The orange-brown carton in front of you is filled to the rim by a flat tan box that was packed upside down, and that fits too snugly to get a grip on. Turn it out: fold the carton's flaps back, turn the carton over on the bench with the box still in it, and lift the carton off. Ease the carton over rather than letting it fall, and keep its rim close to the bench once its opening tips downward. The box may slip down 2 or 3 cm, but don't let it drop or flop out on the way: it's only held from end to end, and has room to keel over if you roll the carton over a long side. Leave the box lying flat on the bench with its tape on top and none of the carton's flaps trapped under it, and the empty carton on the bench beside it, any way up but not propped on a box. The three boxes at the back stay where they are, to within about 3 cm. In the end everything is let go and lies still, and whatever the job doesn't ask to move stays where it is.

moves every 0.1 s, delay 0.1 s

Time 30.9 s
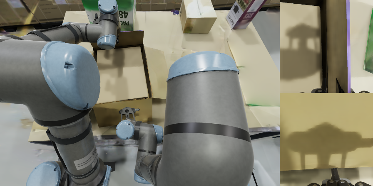C564 R492715303505595531599492511000 L468655423495591542490458590018

R500504501 L501501494502500500500
R500503501 L501500495
R500503501502500500500 L501500496
R500503501 L501500496502500500500
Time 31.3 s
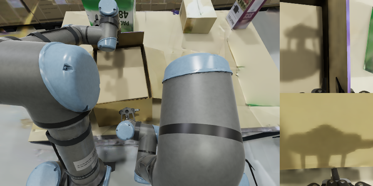C564 R492716304505595532599491511000 L468656421495590543490457590018

R500503501 L501500496
R500503501 L501500496
R500503501 L501500496
R500503501 L500500496502500500500
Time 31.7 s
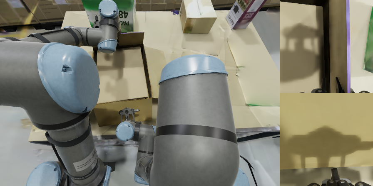C564 R491717304504594533599491511000 L468656420495590544490456589018

R500503501501500500500 L500501496
R500503501 L500501496
R500503501 L501501496
R499503501502500500500 L501500496502500500500
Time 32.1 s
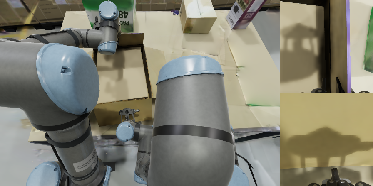C564 R491718304505594534599491511000 L468656419495589545490455589018

R500502501 L501500496
L501499497502500500482
L500499498501500500482
L500499499501500500482
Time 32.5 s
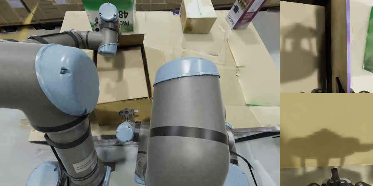C564 R491718305505594535599491511000 L468657418495589546490454588018

hold
L500499500500500500495
L500499500500500500495
L500499500500500500495
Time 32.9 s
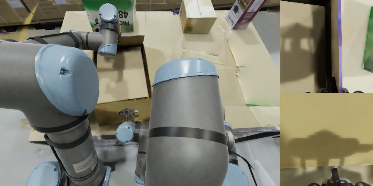C564 R492718304505594535599491511000 L468656418495588546490453588004

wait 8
R499502504503499501500 L500498500
R498505509507499501500 L500497500
R498507513510499502500 L500495500
R498509515512499501500 L500494500
R499506512510499501500 L501489497
R499504508507499501500 L501485494499500500495
